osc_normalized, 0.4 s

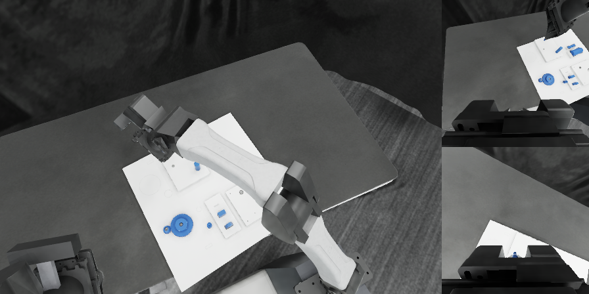R 475 15 93, 45 24 -86, 48 -87 1, 9. L 239 236 173, 54 -15 -83, -26 -97 0, 30. Camera 147 0 762, 38 -18 -91, -43 -90 0

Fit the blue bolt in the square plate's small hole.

[-0.162, -0.123, 0.181, -0.046, 0.091, -0.030, 1.00, 0.000, 0.000, 0.000, 0.000, 0.000, 0.000, 0.15]
